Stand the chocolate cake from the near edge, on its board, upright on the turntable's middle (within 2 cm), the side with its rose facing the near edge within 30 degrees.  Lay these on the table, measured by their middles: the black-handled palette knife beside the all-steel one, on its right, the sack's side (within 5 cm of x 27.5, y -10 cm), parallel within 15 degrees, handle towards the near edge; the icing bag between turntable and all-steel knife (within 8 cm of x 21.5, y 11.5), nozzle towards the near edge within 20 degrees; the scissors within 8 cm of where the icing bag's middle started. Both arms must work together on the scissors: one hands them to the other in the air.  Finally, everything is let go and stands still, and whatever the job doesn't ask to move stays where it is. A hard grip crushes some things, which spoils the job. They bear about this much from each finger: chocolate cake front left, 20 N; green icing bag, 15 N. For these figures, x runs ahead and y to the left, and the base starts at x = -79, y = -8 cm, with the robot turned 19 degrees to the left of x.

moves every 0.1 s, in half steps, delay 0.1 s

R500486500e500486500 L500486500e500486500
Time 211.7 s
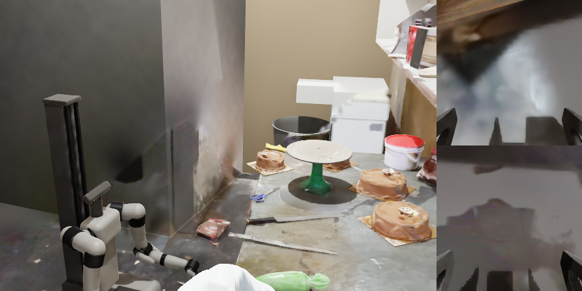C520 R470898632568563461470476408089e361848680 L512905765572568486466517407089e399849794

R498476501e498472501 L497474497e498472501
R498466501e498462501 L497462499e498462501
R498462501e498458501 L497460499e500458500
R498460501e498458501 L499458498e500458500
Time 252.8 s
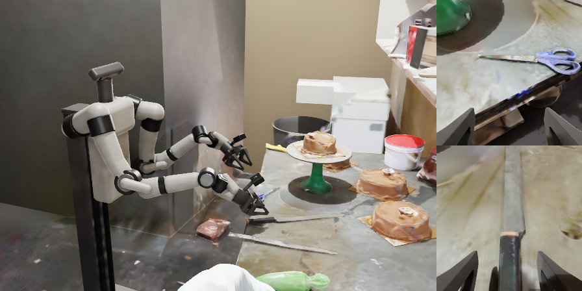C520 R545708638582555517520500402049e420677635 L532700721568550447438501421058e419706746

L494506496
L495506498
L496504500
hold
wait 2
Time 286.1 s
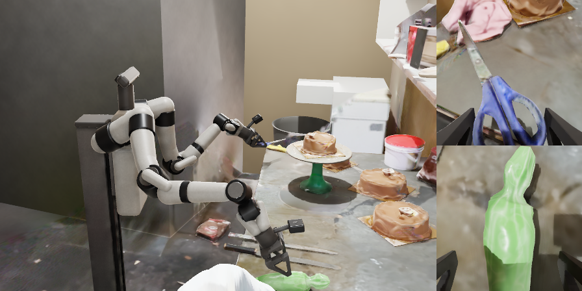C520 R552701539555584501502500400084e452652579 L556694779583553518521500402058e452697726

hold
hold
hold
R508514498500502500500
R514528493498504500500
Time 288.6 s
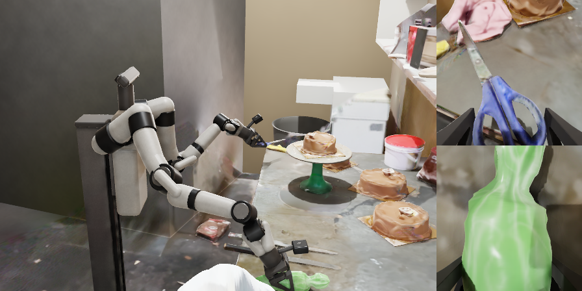C520 R555717538554584500500500400056e460654587 L556694779583553518521500402058e452697726

R500498500500500500495
hold
R502498502
R500474500500500500507
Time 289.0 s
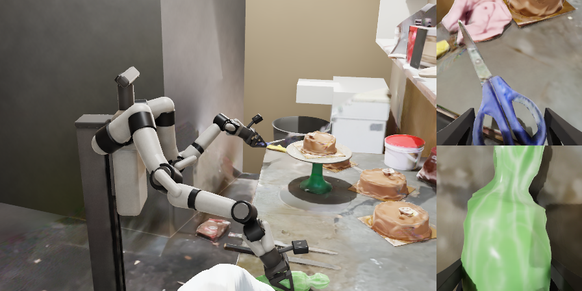C520 R555717538554584500501500400054e460653587 L556694779583553518521500402058e452697726

R500450500
R504434496
R504432492
R502456496
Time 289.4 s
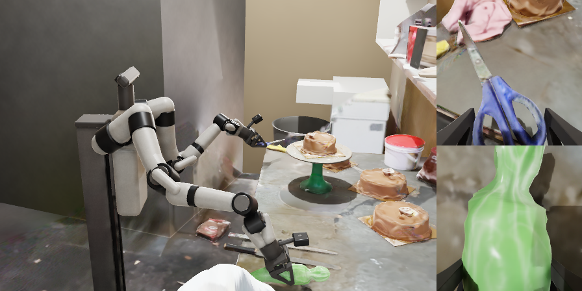C520 R555708539553585500500500400054e459652585 L556694779583553518521500402058e452697726

R504478500
R502492502
R502494502
R502494500
R502494500
R502494500
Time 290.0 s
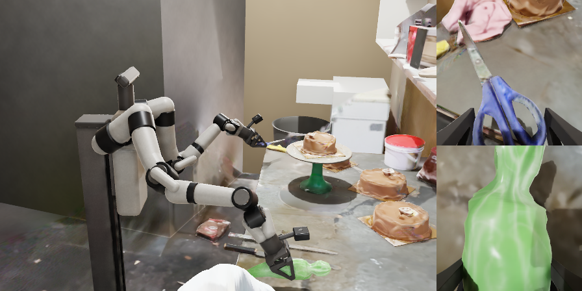C520 R555706539554584500500500400054e458651584 L556694779583553518521500402058e452697726

R500496500
hold
hold
R505500524
R513500549500502500500
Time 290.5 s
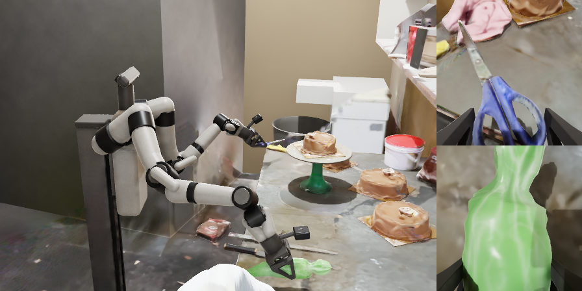C520 R555706540554584501500501400054e458653585 L556694779583553518521500402058e452697726

R527500587498506498500
R532500612500508498500
R540504636502504498500
R540504638502506498500
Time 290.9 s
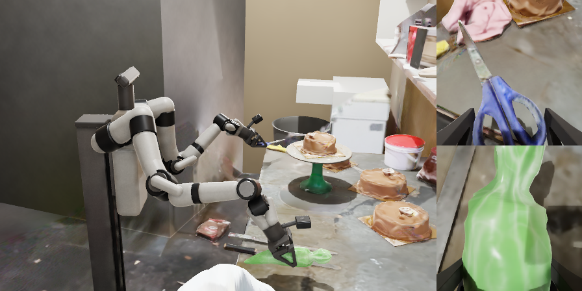C520 R561706560553584497496499400054e459661590 L556694779583553517521500402058e452697726

R540502638502508498500
R540498640502506498500
R540498640502506498500
R540496636500508498500
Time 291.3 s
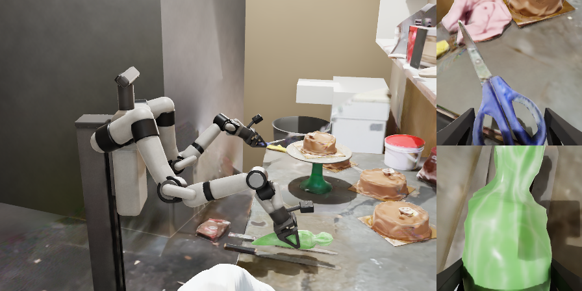C520 R568707587553584495491500400054e466670605 L556694778583553517521500402058e452697726

R540496638500508498500
R538496640502508498500
R536500636502508500500
R537496632502508500500
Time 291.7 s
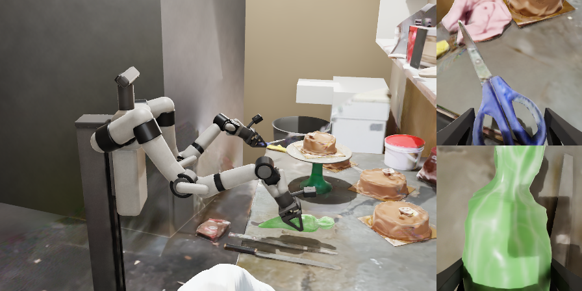C520 R575708613553584491485499401054e473672625 L556694779583553518521500402058e452697726

R527518595
R517538555e503498556
R503546510e496508536
R496544508
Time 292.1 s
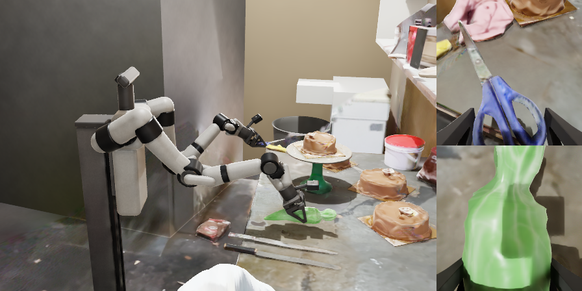C520 R579713626553584489483499401054e476670637 L555694779583553518521500402058e452697726

R499524512502500500527
R502502504500502498527
R500500502500502500515
hold
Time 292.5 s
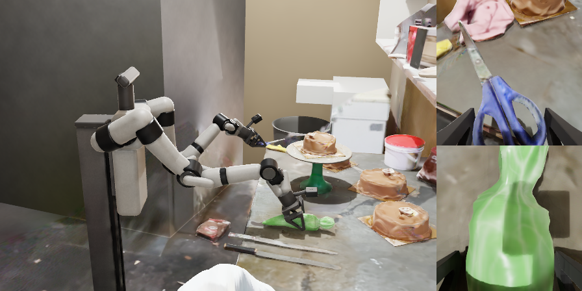C520 R579717628553584491483500401079e475671639 L555694779583553518521500402058e452697726

hold
hold
hold
hold
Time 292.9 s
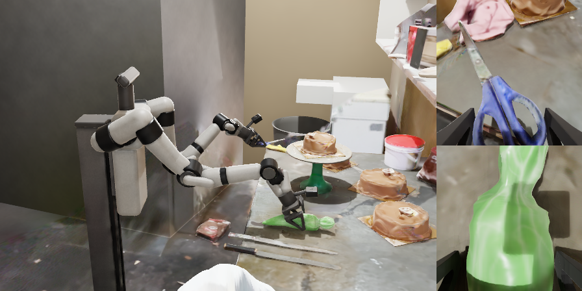C520 R579716628553584491483500401079e475671639 L555694779583553518521500402058e451697727

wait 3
R494474500 L501500476500510500490
R490450502 L498500452500522500490
R488428505502490496500 L496504416498536500490
R487420511502480496500 L493508398498544502490
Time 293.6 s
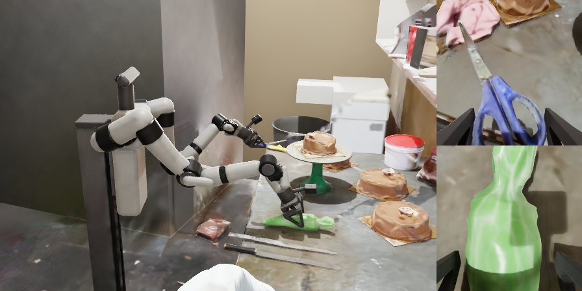C520 R577708628554584491484500401079e475672637 L555693771585552507508500400058e448698729

R482446507506468496500e487516447 L492510384500548502490
R478470499506460496500e480516417 L490510386500548502490
R472490495504450496495 L490508384500550500490
R468496498506440496495 L492504384502550500490
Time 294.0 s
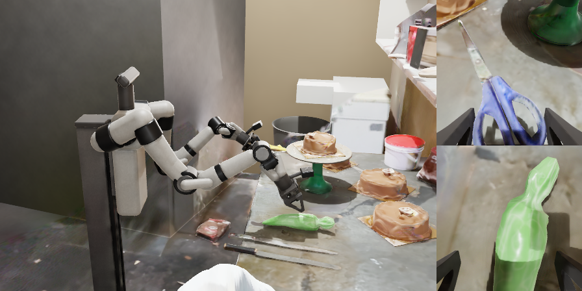C520 R574699632557581512514505401078e471673623 L554695747582553477474499404058e441700734

R468492492506438494494 L492504382502550500490
R469484489506440492494 L492504384500550500490
R470480495506438492494 L490504384500550500490
R466486500506436494494 L492506384500550500490
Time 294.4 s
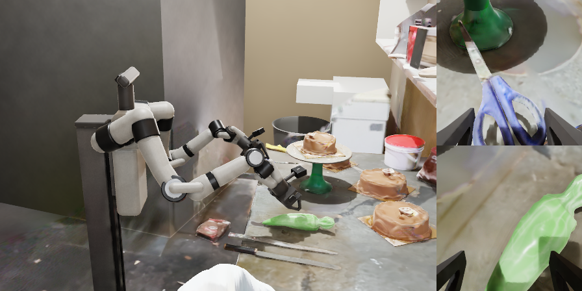C520 R568698633549577542557508418068e464668601 L552696722568553450441499419058e440699739

R466488498506438494494 L494504386500550500490e520476533
R466490496506438496494 L494502388500550498490e530470533
R464494498506438498494 L495500390502550498490
R466492500506438496495 L493502390502548500490
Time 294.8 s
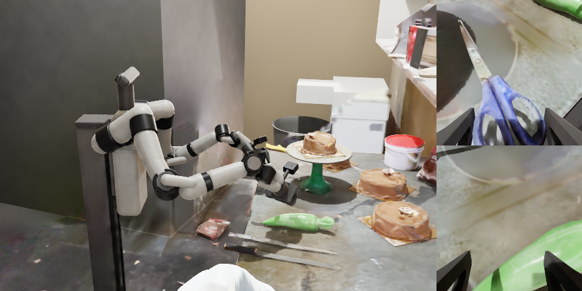C520 R562695635528571565588508453058e461659591 L550698698546553429416500446058e444695743

R466490502506438494500 L495498390500548500490
R464492504506438496500 L495496390500550498490
R466492506508438496500 L497496390500550498490
R469486514510436496500e542470538 L496494386498550498490
